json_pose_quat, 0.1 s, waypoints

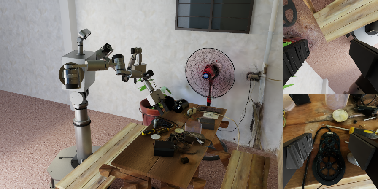R 594 -94 108, 56 -31 -77, -49 -87 0, 65. L 333 448 168, -5 1 -100, -70 -72 2, 72. Camera 617 -1835 875, -10 93 -34, 99 11 0
{"right": {"position": [0.594, -0.094, 0.108], "rotation": [0.085, 0.909, -0.240, 0.331], "gripper": 0.065}, "left": {"position": [0.333, 0.448, 0.168], "rotation": [0.003, 0.926, -0.377, -0.023], "gripper": 0.072}}

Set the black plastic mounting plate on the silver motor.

{"right": {"position": [0.597, -0.088, 0.076], "rotation": [0.087, 0.907, -0.260, 0.319]}, "left": {"position": [0.333, 0.451, 0.168], "rotation": [0.003, 0.926, -0.377, -0.024]}}
